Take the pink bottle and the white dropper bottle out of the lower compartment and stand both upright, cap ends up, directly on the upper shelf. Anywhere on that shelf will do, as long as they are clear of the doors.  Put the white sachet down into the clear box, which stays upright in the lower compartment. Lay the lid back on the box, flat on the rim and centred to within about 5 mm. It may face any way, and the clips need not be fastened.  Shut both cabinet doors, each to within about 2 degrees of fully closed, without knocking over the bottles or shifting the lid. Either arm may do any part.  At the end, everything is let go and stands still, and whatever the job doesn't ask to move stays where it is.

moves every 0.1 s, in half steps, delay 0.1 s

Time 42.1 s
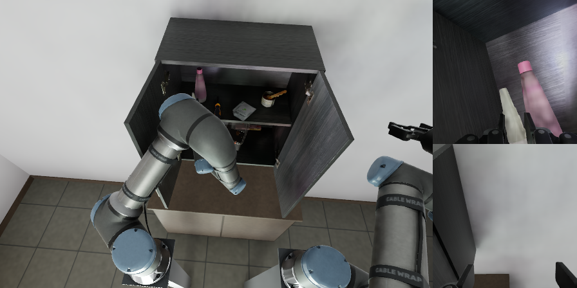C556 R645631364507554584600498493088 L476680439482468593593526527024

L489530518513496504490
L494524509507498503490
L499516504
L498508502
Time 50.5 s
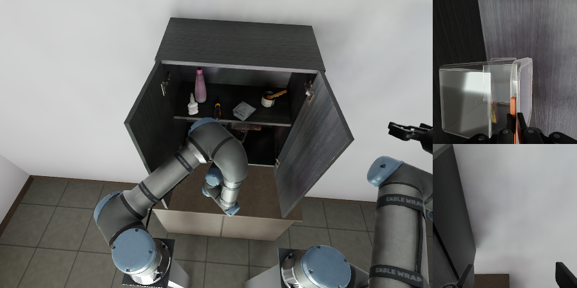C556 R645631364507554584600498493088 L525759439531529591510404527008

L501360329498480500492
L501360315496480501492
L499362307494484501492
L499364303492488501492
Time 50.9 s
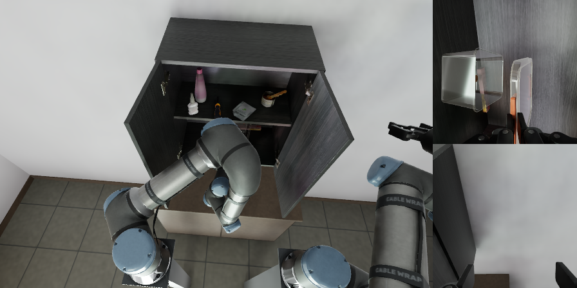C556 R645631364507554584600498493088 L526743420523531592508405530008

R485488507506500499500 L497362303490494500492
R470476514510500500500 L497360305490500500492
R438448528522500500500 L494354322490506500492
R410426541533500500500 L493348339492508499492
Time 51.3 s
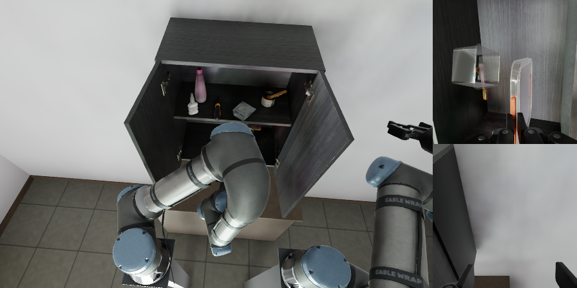C556 R643629364507553585600498493088 L527727396520535591507406534008

R378400555545500500500 L492330375498510498492
R355382563555498500500 L489314404504510499492
R338374568559496501493 L482296436510510498492
R328372570562494503493 L476284458512512500492
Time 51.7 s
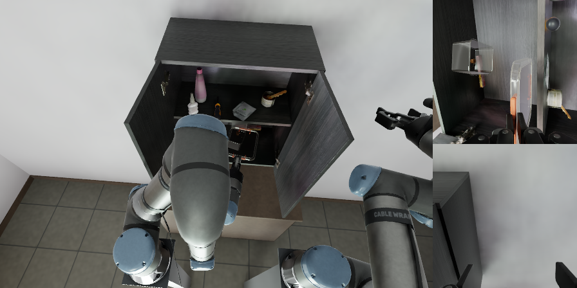C556 R630619371507538592600498493088 L527706379523537590508407536008

R323388569557492500483 L466276472514514497492
R321402567553490499483 L457272477514518497492
R313434567538490483478 L447270479513524496492
R307462568523492471479 L439270479513526496492
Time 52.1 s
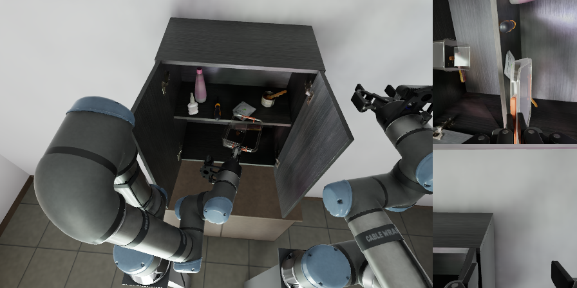C556 R609605380504515599600498496076 L524680375529532590510405530008

R305506570499494449476 L431272478513530496492
R307542570479496431477 L425272479515530493492
R326588570463496419475 L418274484515528493492
R345620567453496411476 L413274491517526493492
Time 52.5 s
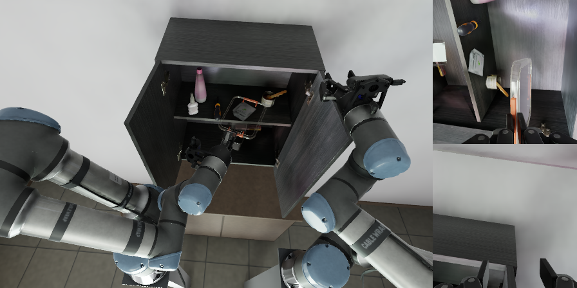C556 R586604389504512599598481499054 L516652372540526588511404524008

R374654568451496409477 L409288513513514496492
R397680570449496412478 L404302534510502498492
R419694578456500416485 L404336566498486500492
R433702587461504422486 L405364591487474504492
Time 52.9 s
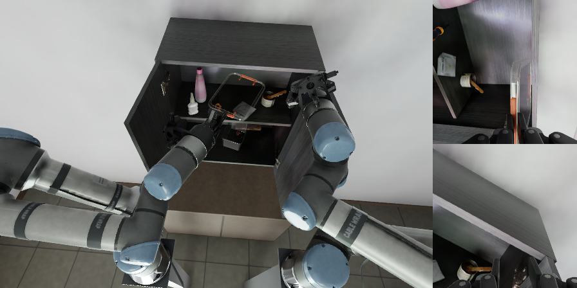C556 R570621398510529595585447507031 L506627373546521586511402518008

R441698602474512425495 L419400592481472506492
R446694616485520430500 L433430589479472506492
R451686631492524434500 L455456565482480503492
R450678641499526437500 L471474542488486502492
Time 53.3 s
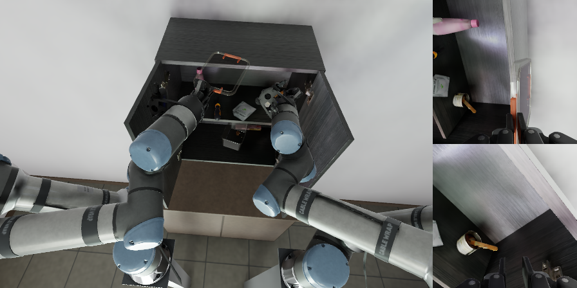C556 R562645410524535590564424512022 L496614383536527589511404525008

R452674649486520446500 L486486523494492501492
R451672653473514452500 L494492511
R453666647451504464500 L497494507
R454656640435498475500 L499496504
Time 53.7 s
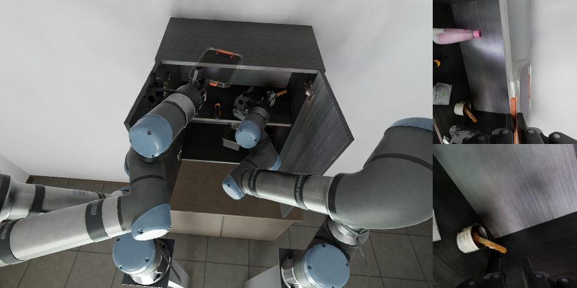C556 R555665427540532586546412512022 L493612387532531589511405529008

R459640623424496485500 L500496502
R465622608421494492500
R474596582430496496500
R481574562441498499500
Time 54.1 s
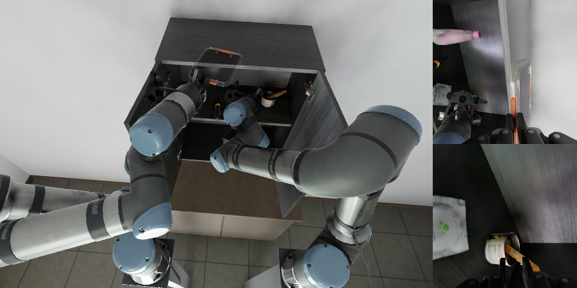C556 R550682443542552574538416538022 L493611387532531590511405529008

R489550539459498499500
R492530524474500501500
R496516513486500501500
R499508506492500499500
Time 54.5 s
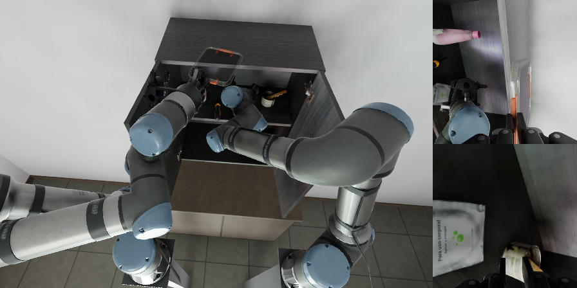C556 R548689449542565563537424554022 L493611387532531590511405529008

R498504502
R500504502
hold
hold
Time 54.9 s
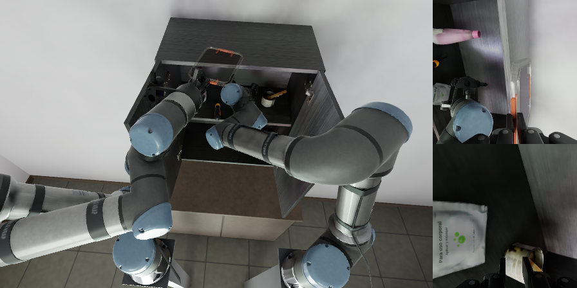C556 R548690450542567561537426556022 L493611387532531590511405529008

hold
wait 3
R501510518500496502500
R504524536496494503500
R506548558493490505500
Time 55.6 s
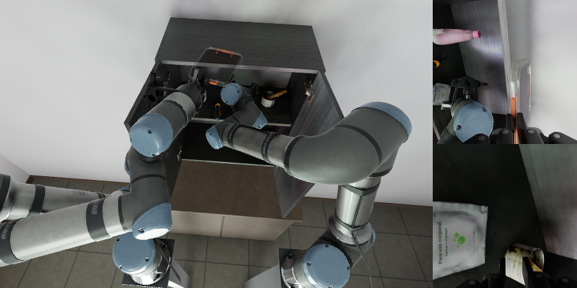C556 R548691450542567561537426556022 L493611387532531590511405529008

R508566576491486508500
R508570566491488506500
R505568552493490505500
R496552521496492503500
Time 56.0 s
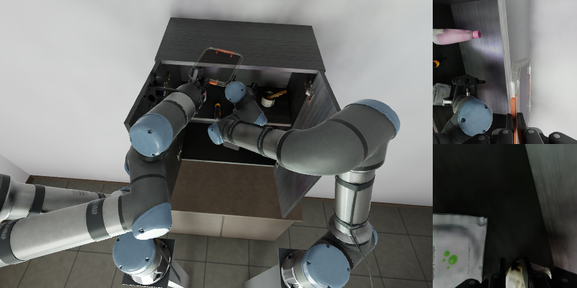C556 R549697458537570561536429560022 L493611387532531590511405529008

R485538495
R472524469
R462516448
R454508437
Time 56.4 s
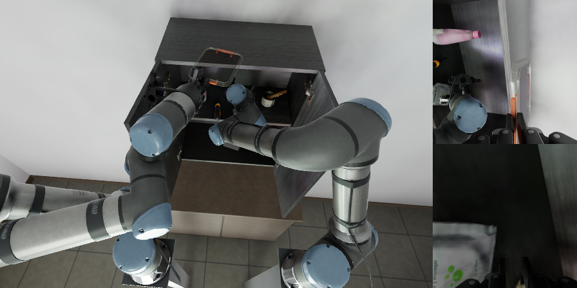C556 R548703458535571561535430562022 L493611387532531590511405529008

R451502430
R450502428
R451504430
R462488446
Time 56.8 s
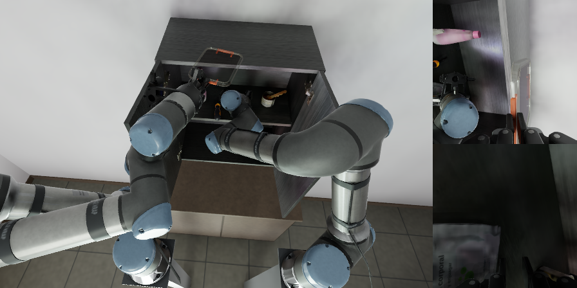C556 R542703451535571561535429562021 L493611387532531590511405529008

R475472462500496500500
R483462464506486499500
R489456463512478498500
R490460445518464497500
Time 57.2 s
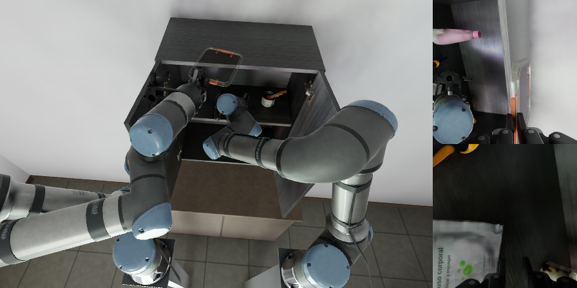C556 R538701445534571562534429562022 L493611387532531590511405529008

R488466425524454496500
R487478405528448495500
R486486389530444495500
R482498379530442495505
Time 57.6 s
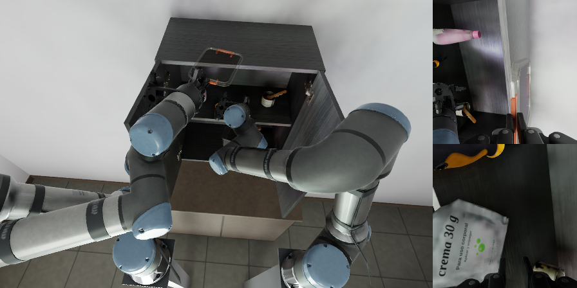C556 R537697437523564573522423560022 L493611387532531590511405529008

R479510376530442495505
R475520383527446493505
R474526391525450493505
R476526411521460494500
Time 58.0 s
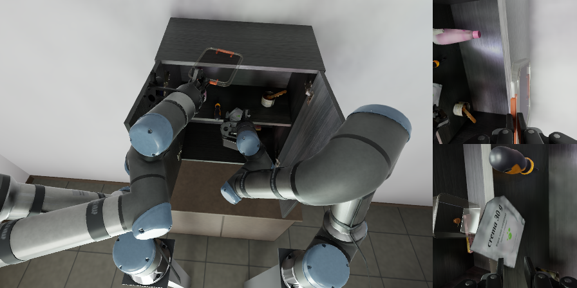C556 R534698423505554584506416554026 L493611387532531590511405529008

R479524429515468495500
R485518452510478498500
R490512469506486499500
R495506483504492499500
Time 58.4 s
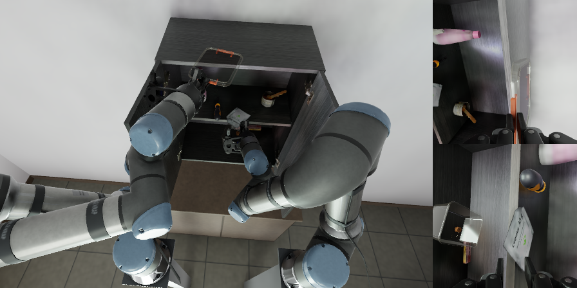C556 R532701414494548588497412548027 L493611387532531590511405529008

R497504492
R499502496
hold
hold
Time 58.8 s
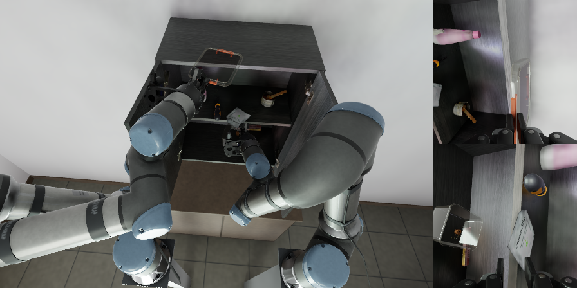C556 R531702413492547588496412547027 L493611387532531590511405529008

hold
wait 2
R498502500502500500500
R498502500506498501500
R496506503514496501500
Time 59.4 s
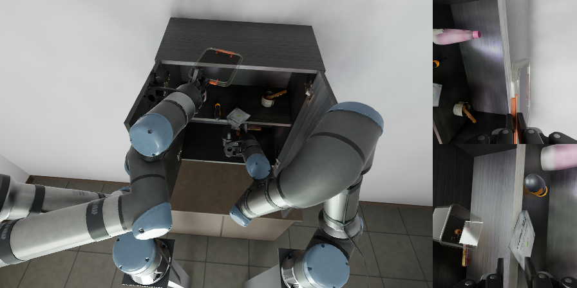C556 R531702413492547588496411546027 L493611387532531590511405529008

R494508503523494504500
R493510505531494504500
R493512505540492505500
R491514506546492506500
